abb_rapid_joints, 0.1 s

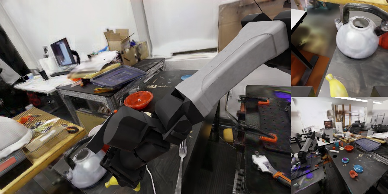R joints 47 143 116 -15 22 21, 466 422 83, 74 25 -62, 29 -96 -4, 24. Camera 229 544 439, 55 -69 -47, -83 -51 -22
MoveAbsJ [46.6,142.8,116.4,-15.3,21.6,20.9], vmax, fine, tool0;
g_MoveTo 24.1;

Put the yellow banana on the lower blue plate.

MoveAbsJ [46.7,142.7,116.3,-14.9,21.5,20.5], vmax, fine, tool0;
g_MoveTo 0.0;
